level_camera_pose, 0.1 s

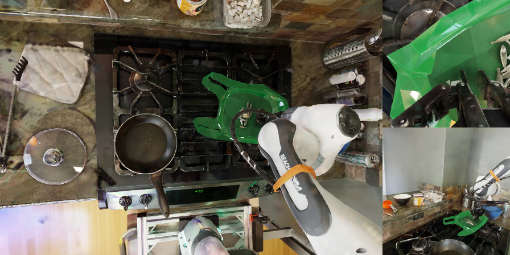R 414 690 8, 0 100 0, -82 0 58, 20. Camera 770, 21 98 -1, 98 -21 0
R603672252500600500418500558020

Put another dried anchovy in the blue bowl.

R604673253500600500418500558020
